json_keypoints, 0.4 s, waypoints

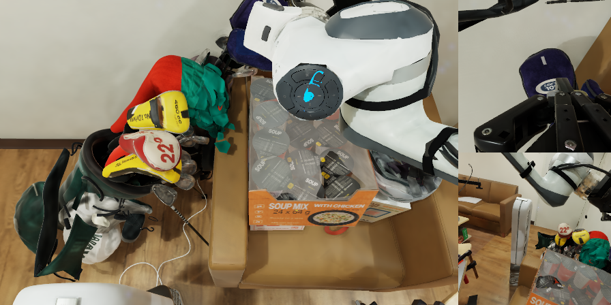R 757 -151 493, 68 -61 -41, -63 -21 -75, 0. Camera 389 243 906, 38 -24 -89, -54 -84 0
{"arm": {"points": [674.7, -78.3, 541.6, 763.0, -149.3, 500.6, 750.2, -153.4, 485.4]}}

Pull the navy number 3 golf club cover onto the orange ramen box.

{"arm": {"points": [662.1, -70.7, 500.9, 766.9, -134.7, 483.3, 730.1, -149.7, 433.5]}}
